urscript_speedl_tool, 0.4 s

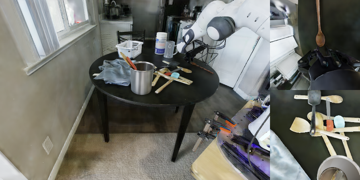R 520 430 1150, 39 87 30, -84 47 -27, 32. Camera 456, 1 55 83, 100 -2 0

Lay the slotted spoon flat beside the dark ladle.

speedl(in_tool([0.001, -0.002, 0.000, 0.00, 0.00, 0.00]), a=5)
rq_move(161)
